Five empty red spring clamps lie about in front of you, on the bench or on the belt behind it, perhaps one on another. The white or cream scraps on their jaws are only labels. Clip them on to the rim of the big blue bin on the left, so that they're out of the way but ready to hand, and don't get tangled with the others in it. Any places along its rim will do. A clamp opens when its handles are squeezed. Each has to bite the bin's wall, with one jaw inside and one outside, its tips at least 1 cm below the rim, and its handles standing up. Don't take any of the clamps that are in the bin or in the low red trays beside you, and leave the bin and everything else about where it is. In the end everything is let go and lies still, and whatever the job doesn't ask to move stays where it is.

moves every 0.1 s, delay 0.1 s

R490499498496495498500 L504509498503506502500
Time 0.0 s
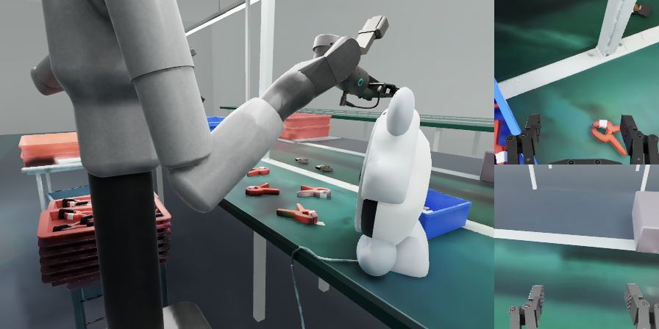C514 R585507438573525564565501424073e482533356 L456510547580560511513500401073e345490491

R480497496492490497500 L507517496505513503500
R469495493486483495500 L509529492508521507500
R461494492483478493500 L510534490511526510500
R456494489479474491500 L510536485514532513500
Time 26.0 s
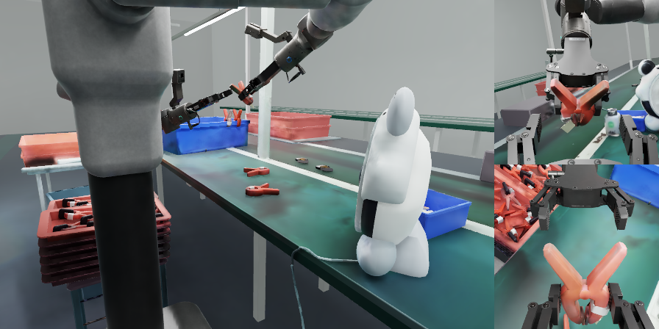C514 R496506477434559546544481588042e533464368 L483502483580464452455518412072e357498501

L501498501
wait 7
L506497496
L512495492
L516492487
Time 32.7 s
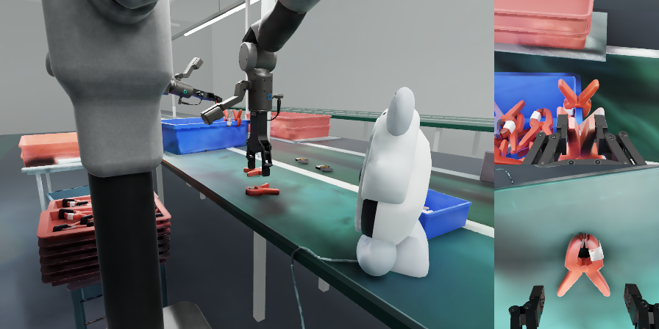C514 R505552427500600500459500591071e531444365 L469510580575525561563501422024e349479503

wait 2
R499511500 L500507500
R498522500 L500515500
R498527498 L499522501
R498526498 L499525501
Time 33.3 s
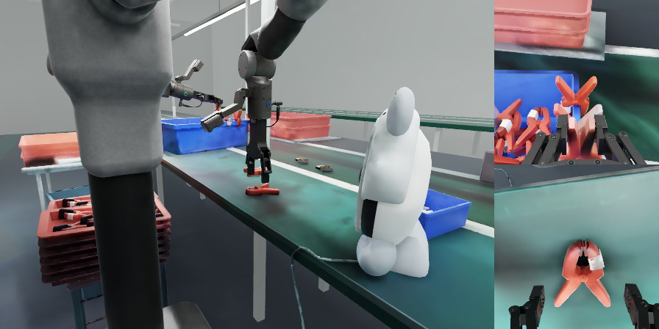C514 R505558427500600500459500591071e531447367 L469514580575524561563500422024e350479504

R499520499 L499523501
R499514499e503516500 L498522501
R501507500e503512497 L498515501500500501540
L498510501500500501540
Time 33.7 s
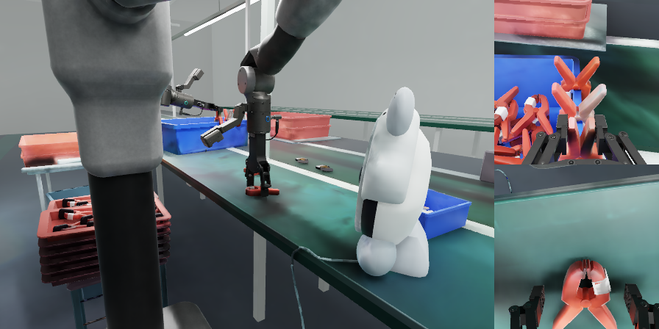C514 R505565427500600500459500591071e532452368 L469522580575525561563500422030e351478506

R501499501500501500460 L499503501501500500540
R500499501500501500460 L499502501500499501521
R500499500500501500460 L499501501500499501508
R500499500500501500460
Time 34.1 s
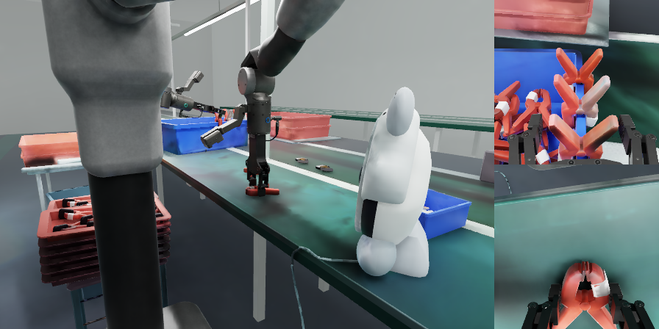C514 R505565427500600500459500591042e532453368 L469523580574526562564501423071e352477506

R500499500500500500460
R500500500500500500460
R500500500
R500490500
R500481500
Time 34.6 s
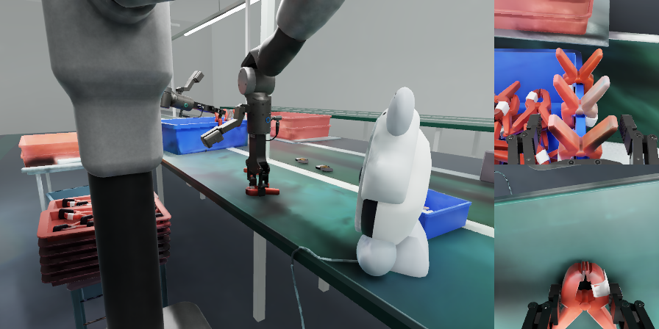C514 R505564427500600499460500592042e532452367 L469523580575525562563501423072e352477506

R500474501
R500472501
R501482502
R501493502
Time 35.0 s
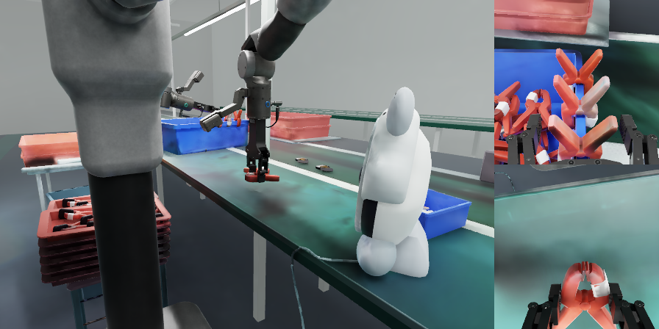C514 R505554427500600500460500592042e531448365 L469523580575525562563501423072e351477506

hold
hold
R497496507506494500490 L495494496
R493493514511488499490 L489488491
R489490522517482499490 L484482480500505495500
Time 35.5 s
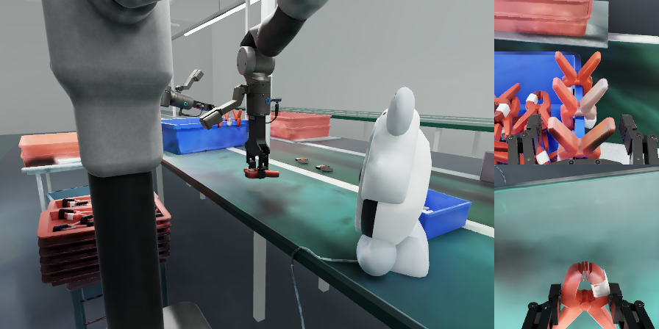C514 R504553430500600508452493588042e531447362 L468520578575525561563502422072e349479502

R486489526521477499490 L482478471500510492500
R486487527524473498490 L491486457501514488500
R485486527526471498490 L504492443502518485500
R486486526525471498490 L513504435502520487500
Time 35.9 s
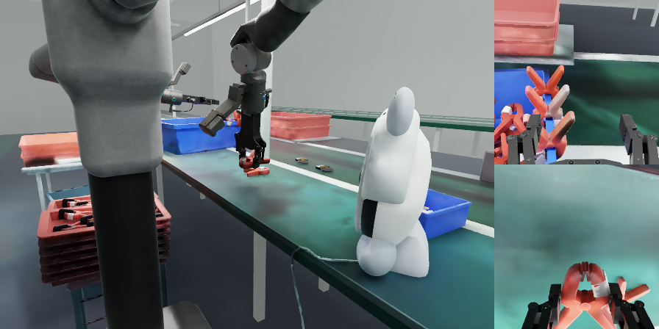C514 R499547443494591542423469556042e531448353 L466512561589509544544495411072e342482492

R487487525524471497490 L515507436503519488500
R489487524524471496490e500520479 L516508436503519489500
R492487524524471496490e501521484 L516508437504519489500e507516503
R495485526524471495490 L514507436506520490500e508517504
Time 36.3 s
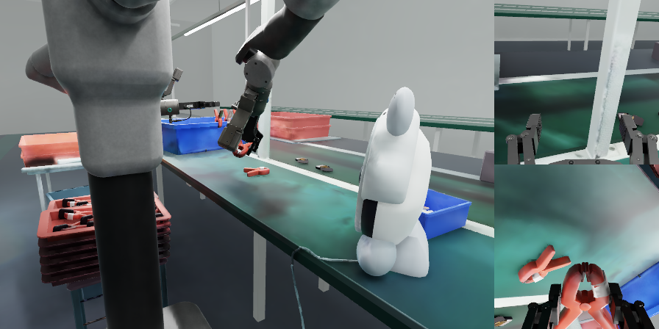C514 R493540454474572565407463504042e531453346 L473513533598491516516496401072e343485491

R496484527525470494490 L512505437507520491500
R498483527525469492490 L507503436509521493500
R500484527525469491490 L504501435512522494500
R503481529525470489490 L501498442514521496500
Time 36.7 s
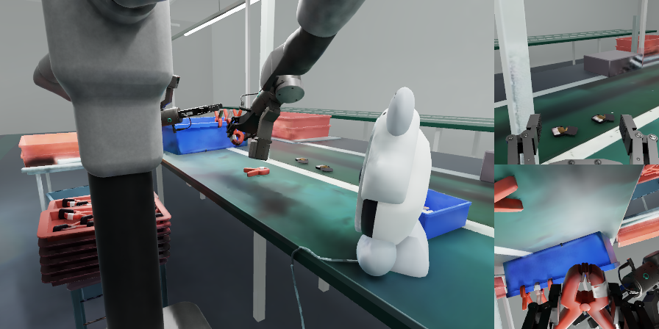C514 R490532465448549570415482450042e532457351 L476514506597480483485510402072e346489494

R504480530524470488490 L500494448515520497500e506502507
R506479529522472488490 L505491459514516498500e506501508
R508480527521475488490 L510489469513512499500
R508483523517481489490e498511531 L512492481509508500500
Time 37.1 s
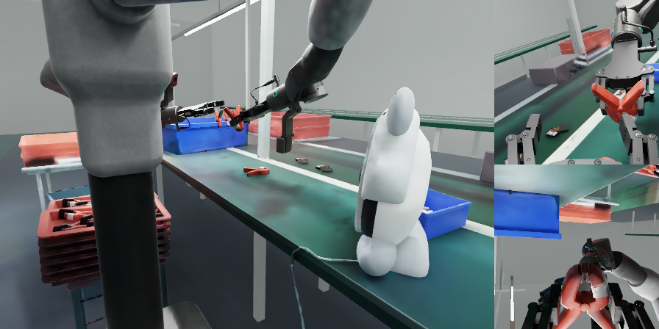C514 R491523476428538558443517419042e533461364 L478512488589485457463530412072e349490497

R507485520513485491490 L511494489505505500500
R506488515509490494490 L507498495
R505492511506494496490 L502499498
R503497505503497498490
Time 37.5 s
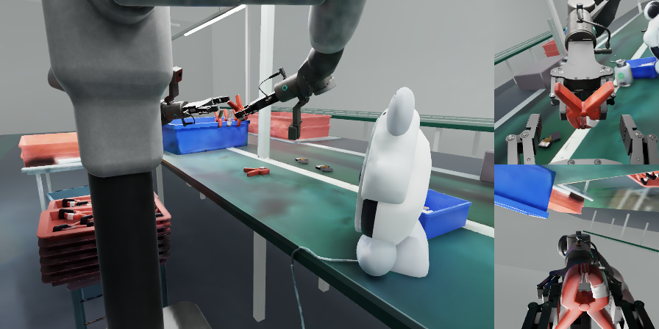C514 R493518482423537552459533415042e532463373 L480511486587487453459534415072e351489500

R500500502
hold
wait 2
L507499496
L514497493
